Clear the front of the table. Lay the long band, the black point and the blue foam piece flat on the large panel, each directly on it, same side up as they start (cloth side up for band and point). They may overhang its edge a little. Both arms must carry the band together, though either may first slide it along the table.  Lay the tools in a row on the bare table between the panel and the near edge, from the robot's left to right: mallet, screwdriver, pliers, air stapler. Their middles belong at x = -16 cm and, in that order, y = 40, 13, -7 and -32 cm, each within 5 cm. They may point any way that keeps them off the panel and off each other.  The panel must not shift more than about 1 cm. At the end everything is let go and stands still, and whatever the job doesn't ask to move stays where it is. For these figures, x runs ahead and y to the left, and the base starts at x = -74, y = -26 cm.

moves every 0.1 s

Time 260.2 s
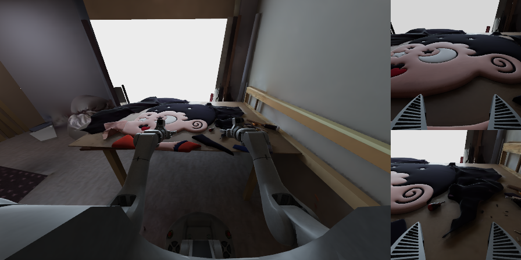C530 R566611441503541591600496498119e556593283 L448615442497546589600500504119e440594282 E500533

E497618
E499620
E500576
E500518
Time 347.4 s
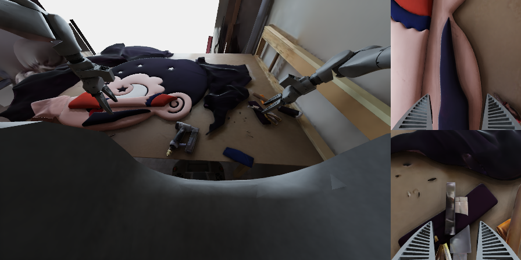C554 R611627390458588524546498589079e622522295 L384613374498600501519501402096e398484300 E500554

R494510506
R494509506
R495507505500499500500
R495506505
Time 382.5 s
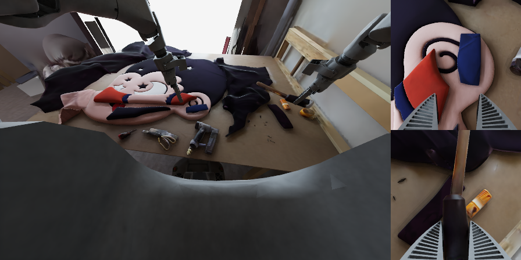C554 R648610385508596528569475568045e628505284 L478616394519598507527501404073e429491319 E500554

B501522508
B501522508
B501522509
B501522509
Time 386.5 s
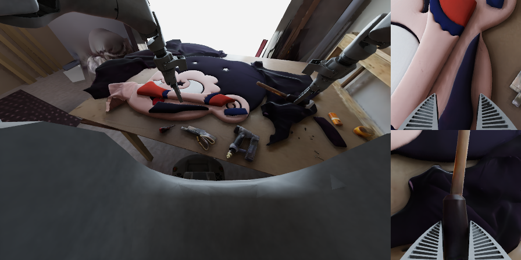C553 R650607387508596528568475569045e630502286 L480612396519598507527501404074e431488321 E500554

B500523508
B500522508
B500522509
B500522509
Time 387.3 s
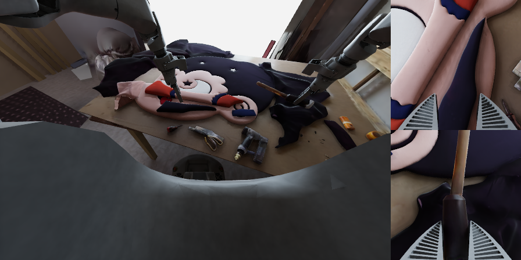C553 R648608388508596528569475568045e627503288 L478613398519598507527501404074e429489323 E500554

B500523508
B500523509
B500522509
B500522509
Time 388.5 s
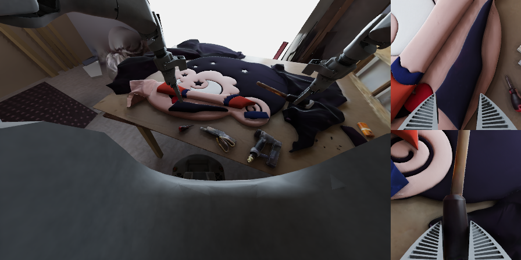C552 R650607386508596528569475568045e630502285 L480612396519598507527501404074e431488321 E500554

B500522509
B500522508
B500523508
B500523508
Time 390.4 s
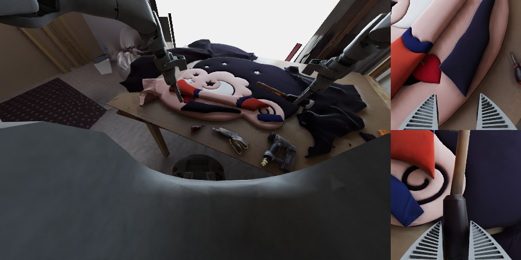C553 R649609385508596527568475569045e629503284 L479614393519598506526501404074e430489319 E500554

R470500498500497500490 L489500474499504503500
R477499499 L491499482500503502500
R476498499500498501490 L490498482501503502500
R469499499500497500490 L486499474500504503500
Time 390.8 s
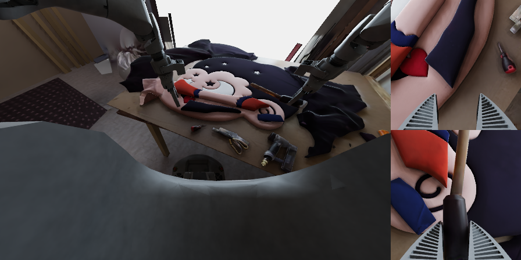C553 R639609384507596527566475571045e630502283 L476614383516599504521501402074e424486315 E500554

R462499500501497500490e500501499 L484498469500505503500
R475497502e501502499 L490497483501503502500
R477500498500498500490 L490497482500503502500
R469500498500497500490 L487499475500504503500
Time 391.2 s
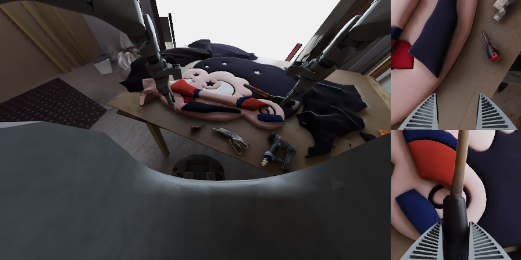C553 R627609383506596528563475573045e630502283 L471614372513599503516500401074e418482311 E500554

R460498500500496501490 L485499470500505504500
R476498500 L490498482501503502500
R476500500500497500490 L491497482501503502500
R468500500500497500490 L487499475500504503500
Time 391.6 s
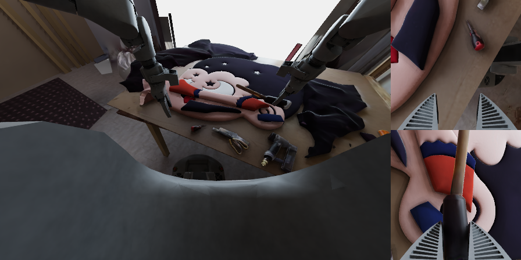C553 R615609383504596528561475576045e628501285 L467615362509600501510500401074e413479306 E500554

R461500499500496500490 L486498470500505504500
R476500498 L491497483501503502500
R476500498500498500490 L491497483501503502500
R468500499500497500490 L487499475501504503500
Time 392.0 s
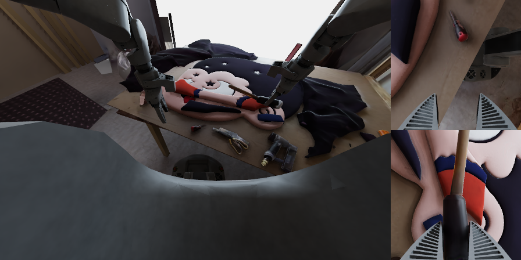C553 R603609382503596528558475578045e627500289 L462615351505600501505500400074e409477301 E500554

R462501498500496500490 L486499470501505503500
R476501498 L492498483501503502500
R477501498500498499490 L492497483501503502500
R468500498500497499490 L488498476501504503500
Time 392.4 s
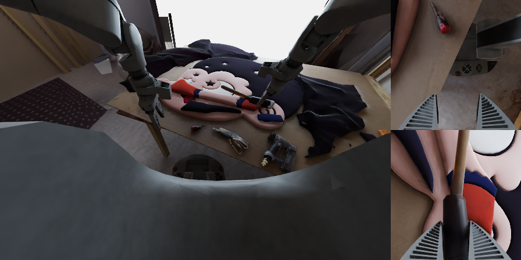C553 R592609382502596529555475579045e624499293 L457615341501600501500501400074e405476296 E500554

R462501497500496500490 L487498471501505503500
R477501498 L492498484501503502500
R477501498500497500490 L495497490501502501500
R468500498500497500490 L493499488501502501500
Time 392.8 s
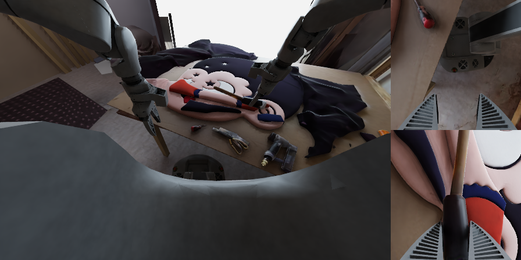C553 R580609381501596529552475581045e621498297 L454615332499600501495501400074e401475292 E500554

R461500497500496500490 L493499485501502502500
R476501498500497499490 L496498492
R476502498499497499490 L498499499
R468501498500497500490 L499500502
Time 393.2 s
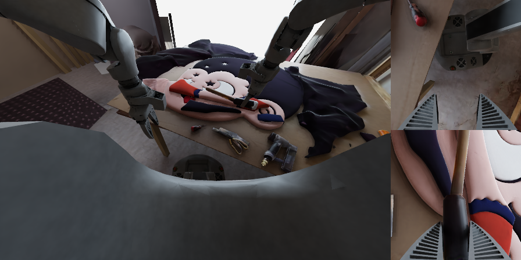C553 R568609380500596529549475583045e616497303 L453614329497600501494501400074e400474290 E500554

R463500499500496500490
R477501498e486492511
R476501499500497499490e485492511
R468498501501497500490
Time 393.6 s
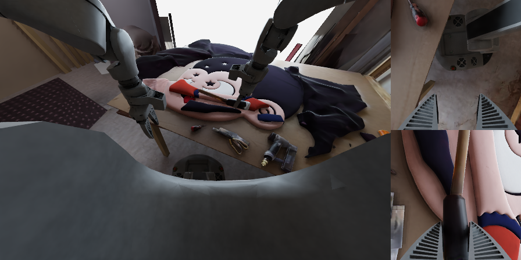C553 R557609379499596528546475585045e610495308 L452614329497600501494501400074e400474290 E500554

R461498500501496500490
R476501499
R475501499500498500490
R467500499500497500490
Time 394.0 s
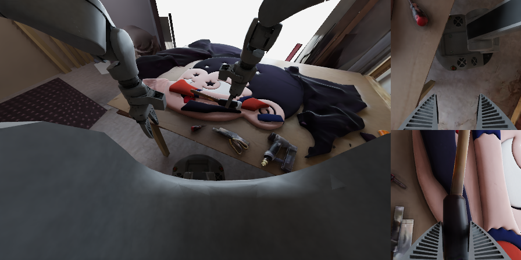C553 R545609378498596528543475587045e603495313 L452614329497600502494501400074e400474290 E500554

R462500498500496500490
R476500498
R476500499500498500490e482494508
R468500499500497500490e476494510
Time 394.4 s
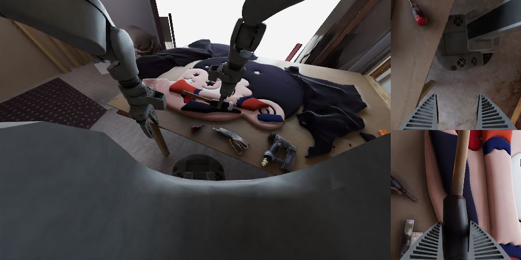C553 R534609377497596528540476589045e595494317 L452614329497600502494501400074e400474290 E500554

R462499500501496500490
R474499500
R473500499500497500490
R466500499500497500490
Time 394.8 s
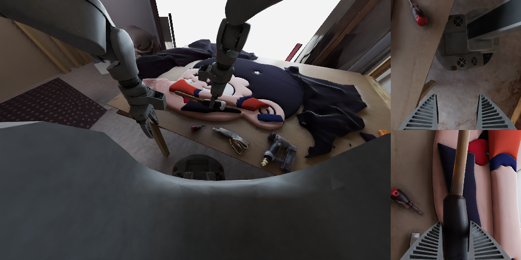C553 R522609377496596528536475590045e587493320 L452614329497600502494501400074e400474290 E500554

R461500497500496500490
R476501497
R475500497500498500490
R467500498500497500490
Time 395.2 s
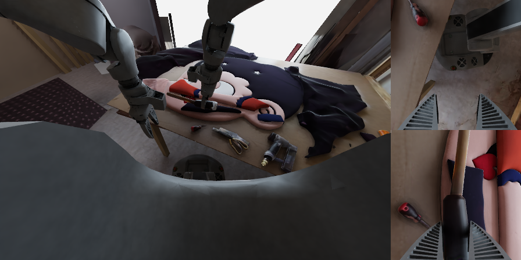C553 R510609377495596528533475591045e577494323 L452614329497600502494501400074e400474290 E500554

R461500497500496500490
R475501496
R474501496499498501490e479497501
R467501496500497501490e472498501
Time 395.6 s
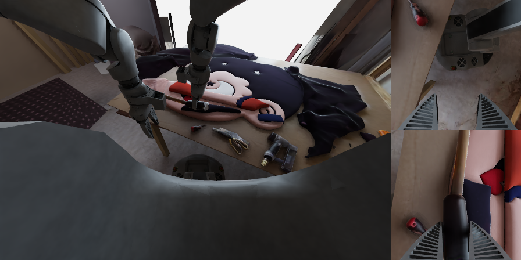C553 R499609376494596528529475592045e568495324 L452614329497600502494501400074e400474290 E500554

R461499498501496500490
R474499498
R474501496499497500490
R468501496499497500490
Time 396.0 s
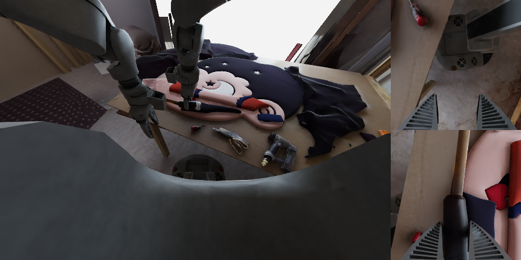C553 R487609375493596528526475593045e558496324 L452614329497600502494501400074e400474290 E500554

R470500496
R471504496500497500490
R467506496500496500490
R465512495500496500490
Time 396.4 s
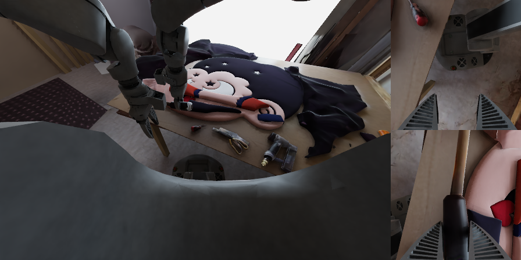C553 R475611375492596528522474594045e547500322 L452614329497600502494501400074e400474290 E500554

R468518495500497500490
R476524495
R485527496
R490522498499498500490
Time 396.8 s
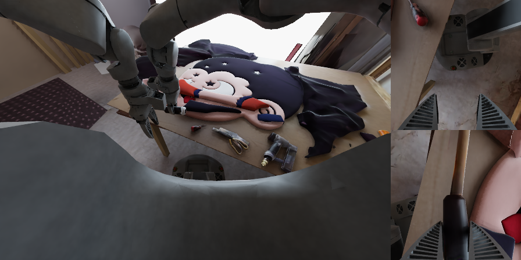C553 R467619374491596527520475595045e539508321 L452614329497600502494501400074e400474290 E500554

R493518498
R496516499
R498515499e500517500
R499512500e501516500
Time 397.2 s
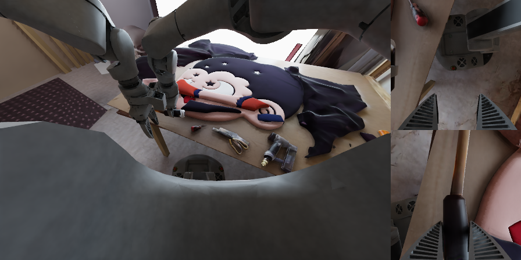C553 R465625373491596527519475595045e537513320 L452614329497600502494501400074e400474290 E500554

R500510498
R500507500
R499505501
R499505501
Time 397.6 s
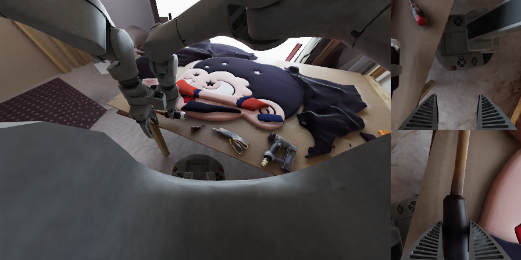C553 R465628373491596526519476595045e537516320 L452614329497600502494501400074e400474290 E500554

R499506501
R500505501e501510500
R500503501501500500524e501510500
R500504499500501500524
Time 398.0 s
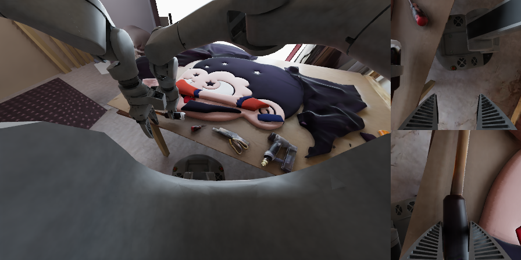C553 R465629373491596527519475595055e537519320 L452614329497600502494501400074e400474290 E500554

R500502499500500500522
hold
hold
hold
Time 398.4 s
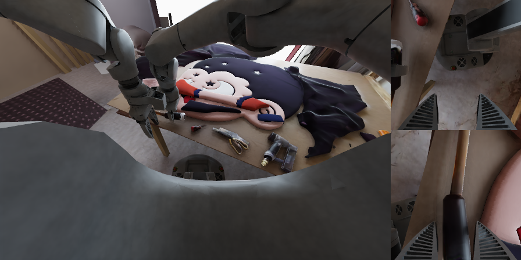C553 R465630373491596527519475595067e538519320 L452614329497600502494501400074e400474290 E500554

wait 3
R501489497
R502477495
R504465493
R505458492
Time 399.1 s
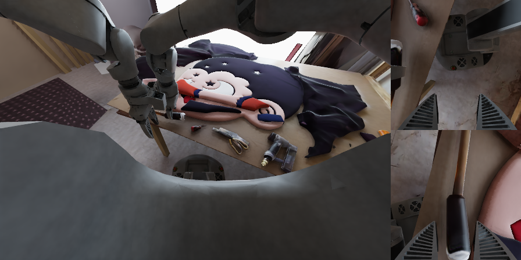C553 R465620370490596527519475595067e540513321 L452614329497600502494501400074e400474290 E500554

R505464494
R504473497
R503486498
R502495499e500490499
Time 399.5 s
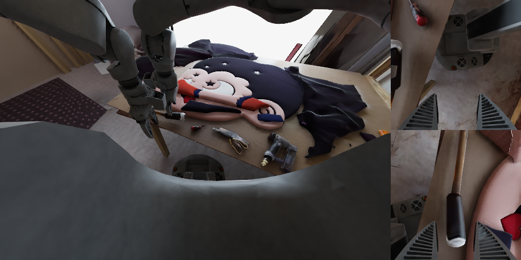C553 R466611369491596527519475595067e542506322 L452614329497600502494501400074e400474290 E500554

R501499499e499493499
hold
hold
hold
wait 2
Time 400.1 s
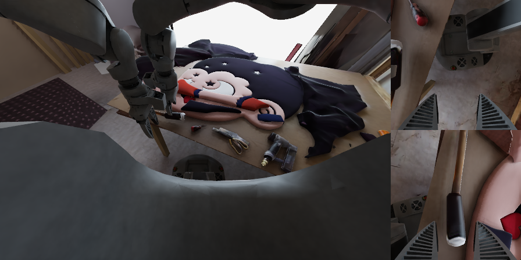C553 R466611369491596527519475595067e541505322 L452614329497600502494501400074e400474290 E500554

hold
hold
hold
hold
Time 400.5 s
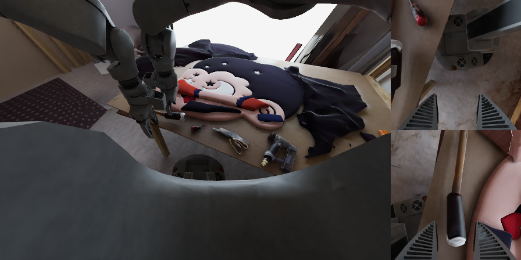C553 R466611369491596527519475595067e541505322 L452614329497600502494501400074e400474290 E500554

hold
hold
hold
hold
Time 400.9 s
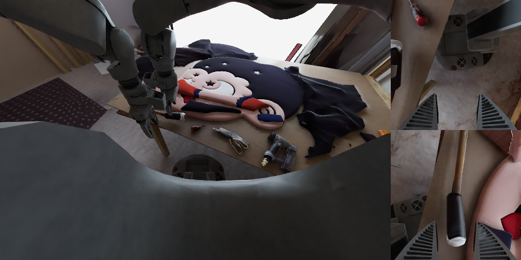C553 R466611369491596527519475595067e541505322 L452614329497600502494501400074e400474290 E500554

hold
hold
hold
hold
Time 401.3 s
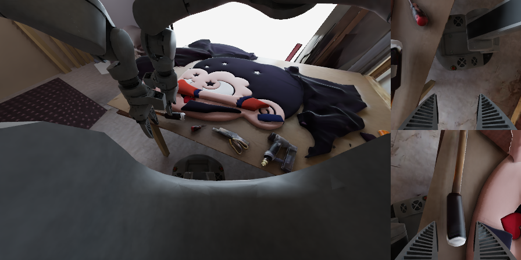C553 R466611369491596527519475595067e541505322 L452614329497600502494501400074e400474290 E500554

done
